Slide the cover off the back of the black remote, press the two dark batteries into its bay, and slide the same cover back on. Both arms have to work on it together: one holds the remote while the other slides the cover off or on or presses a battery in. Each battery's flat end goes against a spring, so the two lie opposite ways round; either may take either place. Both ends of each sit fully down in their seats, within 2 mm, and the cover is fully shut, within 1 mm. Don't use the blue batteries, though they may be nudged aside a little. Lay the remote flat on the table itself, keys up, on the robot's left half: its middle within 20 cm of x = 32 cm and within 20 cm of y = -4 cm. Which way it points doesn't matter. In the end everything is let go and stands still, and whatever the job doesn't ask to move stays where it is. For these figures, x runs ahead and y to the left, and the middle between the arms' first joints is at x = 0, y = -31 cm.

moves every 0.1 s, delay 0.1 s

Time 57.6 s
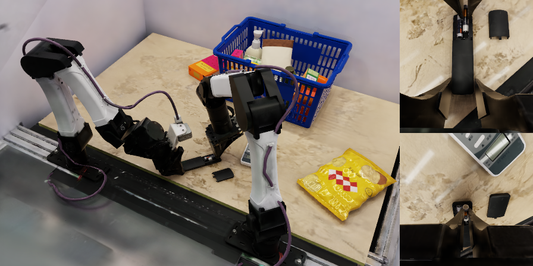C543 R514734478527596504534494406009 L486734470576558531536502407038

R499492500504500499492
R499492500504499500492
R499492500504499500492
R499493500503499500492
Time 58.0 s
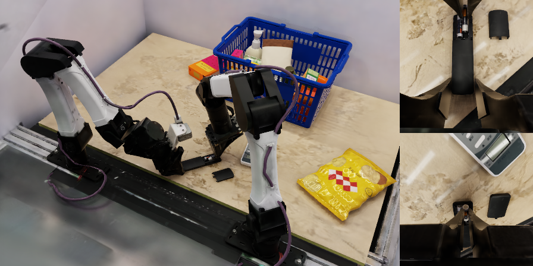C543 R514733478527596505534495406009 L486734470576558531536502407038

R499495500
hold
hold
R501502499
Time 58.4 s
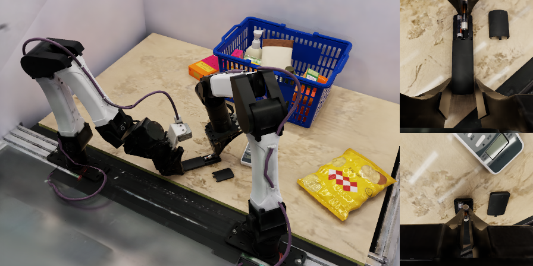C543 R514731478527596507535497406009 L486734470576558531536502407038

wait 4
R500502501
R499504501
R499507501499501499492
R499510500
